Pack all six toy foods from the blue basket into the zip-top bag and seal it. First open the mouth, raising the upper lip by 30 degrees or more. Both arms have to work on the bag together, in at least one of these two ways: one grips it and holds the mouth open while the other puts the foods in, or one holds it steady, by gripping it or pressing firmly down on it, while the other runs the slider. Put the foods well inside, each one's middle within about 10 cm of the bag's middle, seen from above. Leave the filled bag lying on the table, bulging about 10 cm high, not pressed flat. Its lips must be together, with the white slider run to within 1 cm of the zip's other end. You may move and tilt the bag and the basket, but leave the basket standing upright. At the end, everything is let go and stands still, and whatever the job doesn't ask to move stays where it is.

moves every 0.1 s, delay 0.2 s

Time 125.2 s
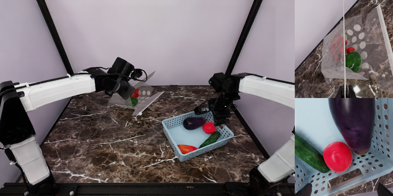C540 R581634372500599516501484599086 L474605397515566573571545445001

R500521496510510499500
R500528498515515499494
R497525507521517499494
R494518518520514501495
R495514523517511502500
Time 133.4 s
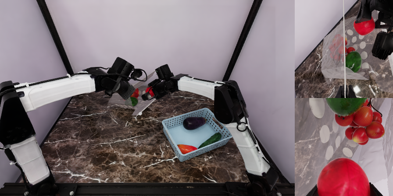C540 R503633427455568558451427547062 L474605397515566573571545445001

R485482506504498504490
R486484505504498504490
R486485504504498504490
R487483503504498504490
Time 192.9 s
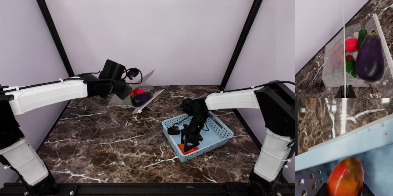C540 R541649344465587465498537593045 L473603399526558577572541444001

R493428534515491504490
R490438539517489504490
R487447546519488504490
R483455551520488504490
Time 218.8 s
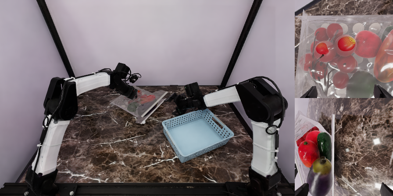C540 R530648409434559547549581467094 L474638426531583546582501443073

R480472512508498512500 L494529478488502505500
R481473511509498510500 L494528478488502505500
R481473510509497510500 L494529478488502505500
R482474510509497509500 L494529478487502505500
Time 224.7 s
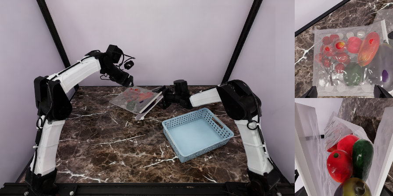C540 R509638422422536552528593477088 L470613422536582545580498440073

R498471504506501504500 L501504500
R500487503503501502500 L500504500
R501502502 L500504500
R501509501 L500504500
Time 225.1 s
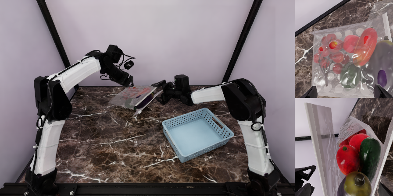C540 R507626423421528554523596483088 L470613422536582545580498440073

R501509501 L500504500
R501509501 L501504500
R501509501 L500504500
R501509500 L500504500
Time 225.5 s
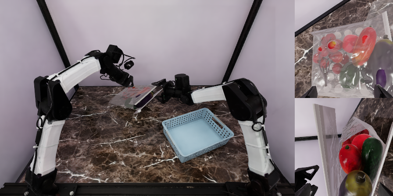C540 R507626423421528554523596484088 L470613422536582545580498440073

R501509500 L500504500
R501510500 L500503500
R501510500 L500504500
R501510500 L500503500
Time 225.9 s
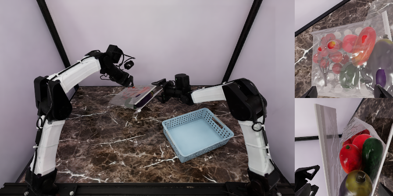C540 R507626423421528555523596484088 L470613422536582545580498440073

R501509500 L500503500
R500507499 L500503500
R500505499 L500503500
R501502499 L500503500
R501502499 L500503500
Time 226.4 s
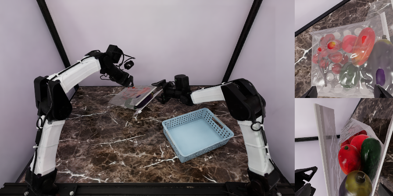C540 R508628423421529555523596483088 L470613422536582545580498440073

R501502499 L500503500
R501504499500500500489 L500503500
R502506499500500500489 L500503500
R502508498500500501485
R503509498500500501492
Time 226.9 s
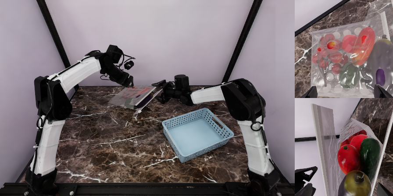C540 R508628423421528555523596483077 L470614422536582545580498440073

R503510498500500501487
R503509498500500501491
R502507498501500502489
R502506498501500502494
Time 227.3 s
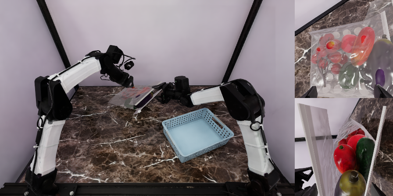C540 R508630423421528555523596484063 L470614422536582545580498440073

R502505499501500502491
R502505499500500502494
R502504499500500502491
R502504499500500502493
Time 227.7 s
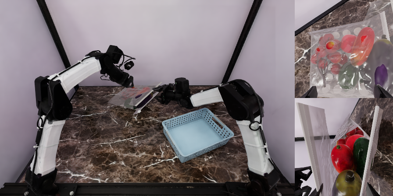C540 R508631423421527556522596485053 L470614422536582545580498440073

R502505499500500502490
R502505499500500502493
R502505499500500502491
R502504499500499502494
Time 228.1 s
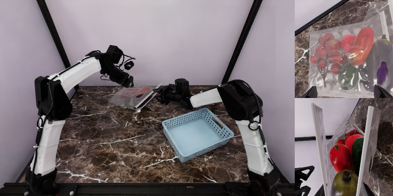C540 R508632423421525556521597486041 L470614422536582545580498440073

R502504499
R501502498
R500502497
R500502497
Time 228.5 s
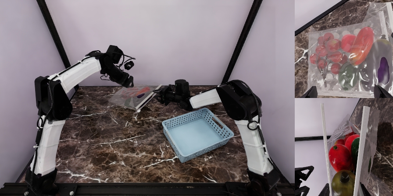C540 R508633423421525556521597486038 L470614422536582545580498440073

R501502498
R501502498
R500501498
R500501498
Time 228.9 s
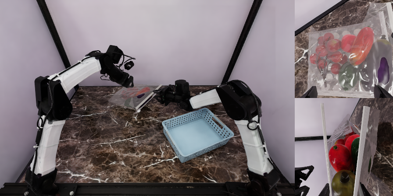C540 R508633423421524556520597487038 L470614422536582545580498440073

hold
hold
hold
hold
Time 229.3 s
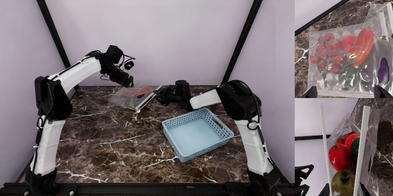C540 R508633422420524555520597486037 L470614422536582545580498440073

R500501500500500500495
R500502500500501500495
R500502500500501500492
R500503501500501500494
R501503502500501500491
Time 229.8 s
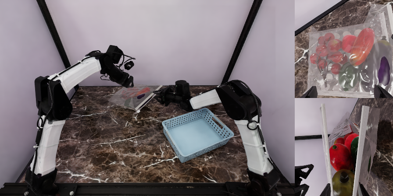C540 R508633422420524555520597486034 L470614422536582545580498440073

R502503502500501500491
R501504501500501500488
R501504501500501500489
R501504501500501500485
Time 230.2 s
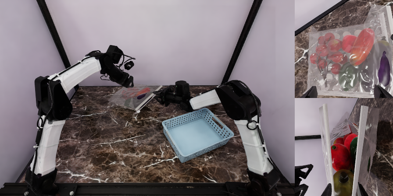C540 R508634422420524555519597486032 L470614422536582545580498440073

R501505501500501500486
R501504501500501500486
R501504501
R501503501
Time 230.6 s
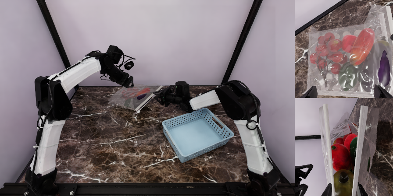C540 R508634422420523555519597487032 L470614422536582544580498440073

R501503501
R501503501
R501503501
R501503501
R501502500
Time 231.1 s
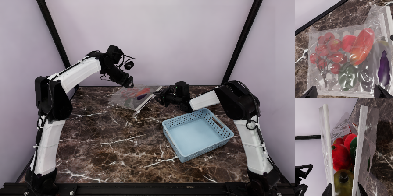C540 R508635422420523555518597487032 L470614422536582544580498440073

R501502501
R501502501
R501502501
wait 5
L498501492507505503500
L496501485513510506500
L495498479519514508494
L498473485529517506494
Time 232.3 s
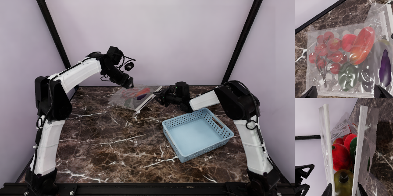C540 R508635422420523555518597487032 L468622419534585541578499438073

L501458491535518504492
L504457492536519504500
L504464491535519505493
L503471490534519507495
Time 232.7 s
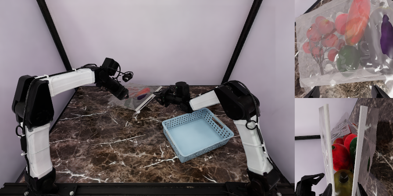C540 R508635422420523555518597487032 L464622409536578551565518426063

L502475489533519507493
L503473489533519507495
L504471489533518507493
L504470488533519507495
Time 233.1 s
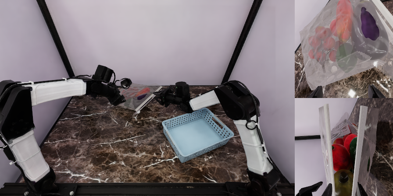C540 R508635422420523555518597487032 L463624403540571558551536422056

L505471488533519507493
L505473488533519506495
L508475488532519506493
L510476488532520506500
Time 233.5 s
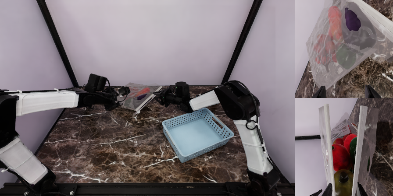C540 R508635422420523555518597487031 L461624397545561566533557425047

L512477489532519506494
L513477488533518506500
L515479489534516507495
L516479489535514507500
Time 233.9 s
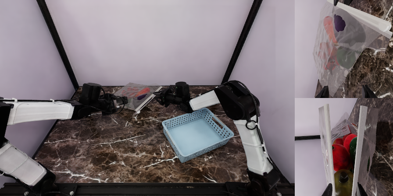C540 R508635422420523555519597487031 L460626393552550569516574435040

L518479492536513507495
L518480494536511507500
L518483497536509507500
L517489499535508508500
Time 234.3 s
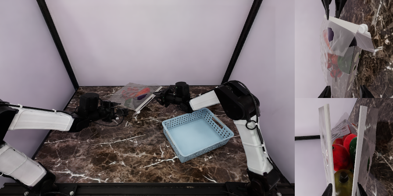C540 R508635422420523555519597486031 L464628388558537572500589454034

L515490500534506508495
L513486501532505506495
L512482501529504504500
L509478502523502501500
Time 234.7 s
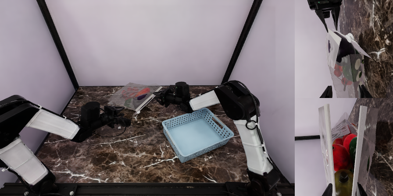C540 R508635422420523555519597486031 L468633386563525574485597479030

L508480501520502500500
L507483500519502501500
L508489498518502502500
L509493497517502503500
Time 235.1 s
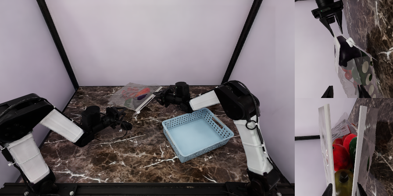C540 R508635422420523555519597486031 L469631386565516575483598494030

L508491497515502502500
L506487498512501500500
L504486499509500498500
L504486499507500498500
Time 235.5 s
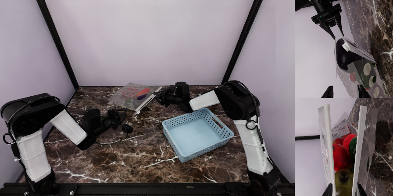C540 R508635422420523555519597486031 L471632385566511574478598505030

L504489499505500498500
L503492499504500498500
L503493499504500498500
L503494500503500499500
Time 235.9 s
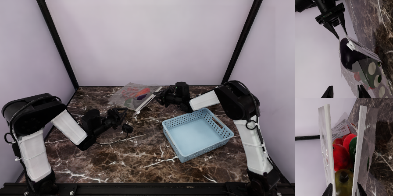C540 R508635422420523555519597486031 L471631385566509574479598507030

L501496500
L500497501
L500497502
L500497501
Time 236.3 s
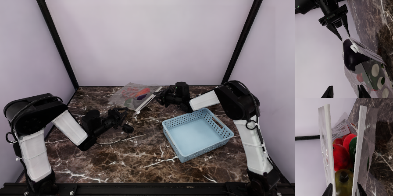C540 R508635422420523555519597486030 L472630385567507574480597510030

L500497501
L500497501
L500497501
L500498501
L500498501
L500498501
L500498501
L500498501
L500498501
L500498501
L500498501
L500498501
L500498501
L500498501
L505498509
L510498517
L514500522
L514508521
L509520514495500503500
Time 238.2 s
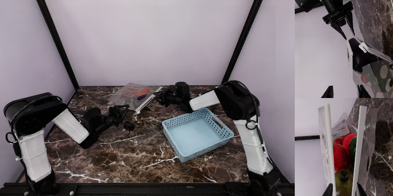C540 R508635422420523555519597486030 L476623390567500574484598515030

L507525511494500504500
L507524509494500504500
L508520510495500503500
L506519507496500503500
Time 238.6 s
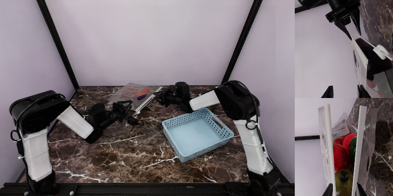C540 R508635422420523555519597486030 L478624393567501574483598514030

L505521506495500503500
L504522506495500503500
L505523507495500504500
L506523508495500504500
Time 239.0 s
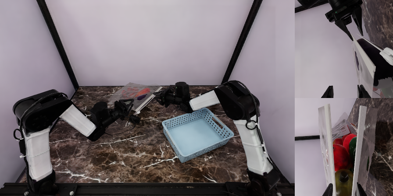C540 R508636422420523555519597486030 L480623395567500574484598515030

L505524506494500504500
L503526504494500504471
L502526501494500504471
L501525500494500504485
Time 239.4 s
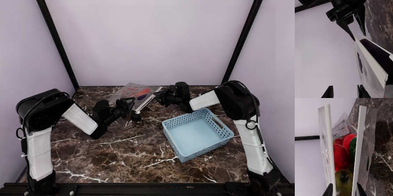C540 R508636422420524555519597486030 L481623397567500574484598515008

L501522500495500503500
L500520501495500503500
L500518501496500503500
L500512500497500502500
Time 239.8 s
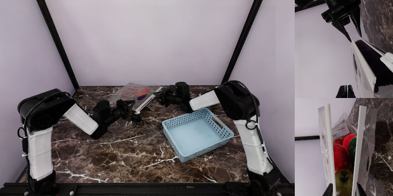C540 R508636422420524555519597486030 L481627397567503574482598512000

L500509499
L500509499
L500508500
L499508500
R500498500 L499508499
R500498500 L499507499
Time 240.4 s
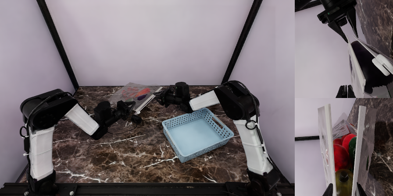C540 R508636422420524555519597486030 L481627397567503574482598512000

R500497500 L500507499
R500497500 L500507499
R499497499 L499507499
R499497499 L499506499
R500497499 L499506499
R501497500 L500506499
R500498500 L499505499
R500498500 L499505499
R500498500 L499505499
R500498500 L500505499
R499498499 L499504499
R499498499 L499504499
R500498500 L499504500
R501498500 L499504499
R500498500 L500503499
R500498500 L500503499
R500498500 L500503499
R500498500 L499503500
R500498500 L499503500
R500498500 L499503500
R500498500 L500503499
R499498500 L500503499
R499498500 L497499496
R500498500 L494496494
R500498500 L487495486498500501500
R500498500 L482493480
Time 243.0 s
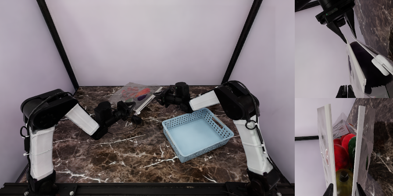C540 R508636422420524555520597486029 L481629396567505574480597511000

R500497500 L484492482499500501500
L488474487504499497500
R501501500502499497500 L490458493509499493500
R500502500502499497500 L490455493511499492500
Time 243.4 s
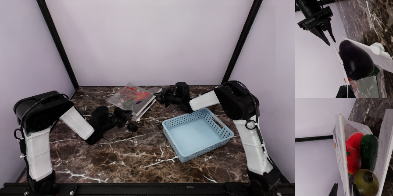C540 R508635422420523556516597484018 L476638389566521572471596499000

R500502500502499497500 L492455494511499491500
R500502499502499497500 L494451498513499490500
L497450503514499489518
L500451505515499489518
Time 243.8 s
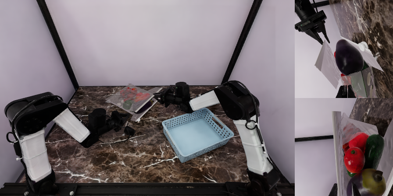C540 R508635422420523556518597486018 L473640385565525571468595495001

L501454507514499489534
L501456508514499489519
L502455508515499489512
L502455508515499489500
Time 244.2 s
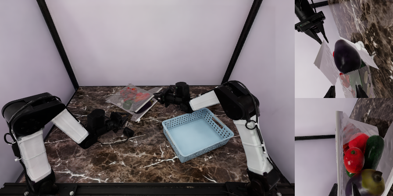C540 R508635422420523555519597487018 L472641385565526571468595495036

L502455509515499489500
L502455509515499489500
L502455509515499489500
L502454509515499489500
